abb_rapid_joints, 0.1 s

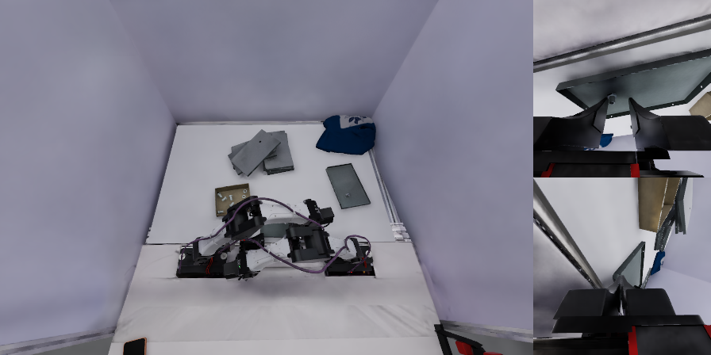R joints 97 133 88 -56 56 19, 84 64 22, 83 2 -56, 55 -11 83, 0. L joints -77 129 101 -66 -3 113, 134 -103 24, 3 9 -100, 18 98 9, 43. Camera -167 40 969, 50 -1 -87, -1 -100 0
T_ROB_R: MoveAbsJ [97.5,132.8,88.4,-55.8,56.4,18.9], vmax, fine, tool0;
T_ROB_R: g_MoveTo 0.0;
T_ROB_L: MoveAbsJ [-77.4,129.5,101.0,-66.4,-2.9,112.8], vmax, fine, tool0;
T_ROB_L: g_MoveTo 42.9;

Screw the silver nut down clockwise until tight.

T_ROB_R: MoveAbsJ [97.5,132.8,88.6,-55.3,55.9,18.9], vmax, fine, tool0;
T_ROB_L: MoveAbsJ [-77.2,131.5,108.1,-67.9,0.1,84.0], vmax, fine, tool0;
T_ROB_L: g_MoveTo 44.2;
